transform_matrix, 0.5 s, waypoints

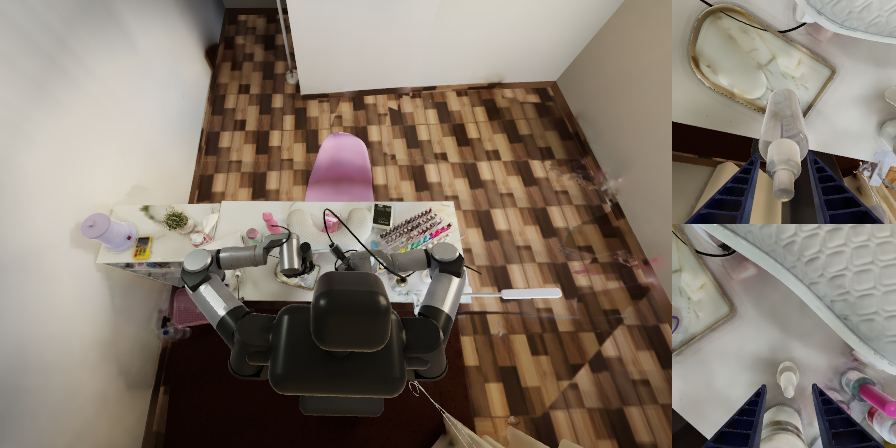R 300 -20 88, 29 26 -92, 67 -74 0, 41. L 247 151 146, 0 0 -100, 27 -96 0, 44. Camera 26 -4 1234, 38 2 -92, 2 -100 -1
right matrix: 0.682 0.670 0.293 0.300 0.618 -0.742 0.259 -0.020 0.391 0.005 -0.920 0.088; gripper: 0.041
left matrix: 0.964 0.265 0.000 0.247 0.265 -0.964 -0.003 0.151 0.000 0.003 -1.000 0.146; gripper: 0.044

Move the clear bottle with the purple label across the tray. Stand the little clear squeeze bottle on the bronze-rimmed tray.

right matrix: 0.684 0.671 0.285 0.299 0.619 -0.741 0.260 -0.021 0.385 -0.001 -0.923 0.062; gripper: 0.027
left matrix: 0.966 0.258 -0.001 0.246 0.258 -0.966 -0.004 0.151 -0.002 0.003 -1.000 0.144; gripper: 0.016
